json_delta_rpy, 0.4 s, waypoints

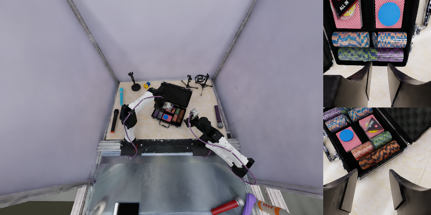R 181 -178 156, 77 52 -38, 56 -83 0, 55. L 301 52 133, -6 -29 -95, -91 41 -7, 29. Camera -167 5 978, 49 3 -87, -1 -100 -4

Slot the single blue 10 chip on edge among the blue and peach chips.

{"right": {"grip": 0.63}, "left": {"position": {"x": 3.0, "y": -1.8, "z": 4.9}, "rotation": {"roll": -0.9, "pitch": -0.5, "yaw": -0.2}}}
